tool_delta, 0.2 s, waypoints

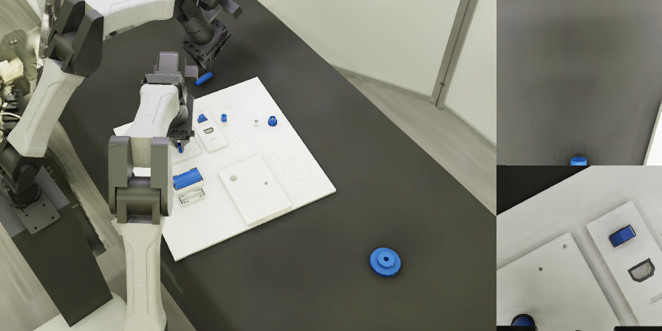R -151 1051 810, 2 92 40, 100 -1 -4, 9. L -106 1050 1057, 29 92 28, 69 0 -73, 25. Camera 1098, 0 81 58, 100 0 0

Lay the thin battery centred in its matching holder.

R500500500500500500491 L481501524499493501499
